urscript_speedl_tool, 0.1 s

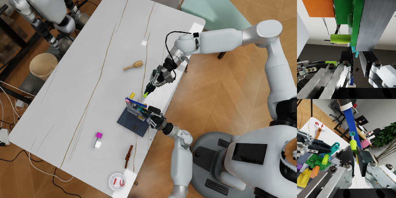R -9 838 306, -63 19 -75, -62 -71 34, 12. L -33 922 243, -75 -50 43, -49 -1 -87, 17. Camera 1100, 0 95 31, 100 0 0

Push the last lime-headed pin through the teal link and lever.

speedl(in_tool([0.000, 0.000, 0.000, 0.00, 0.00, 0.00]), a=5) # right
rq_move(255) # right
speedl(in_tool([-0.023, -0.001, 0.013, 0.00, 0.00, 0.00]), a=5) # left
rq_move(255) # left
